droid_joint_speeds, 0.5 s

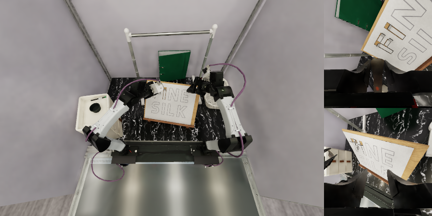R joints 7 77 89 -50 -23 20, 332 -187 331, 68 47 -56, 19 -85 -49, 51. L joints -36 81 87 -38 -4 43, 347 97 326, 73 -45 -52, -68 -40 -61, 33. Camera -175 0 959, 51 2 -86, 0 -100 -2

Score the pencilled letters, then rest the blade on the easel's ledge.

[0.30, 0.54, 0.60, -0.39, -0.32, -0.08, 0.40, -0.54, -0.29, -0.67, 0.64, -0.06, 0.29, 1.00]
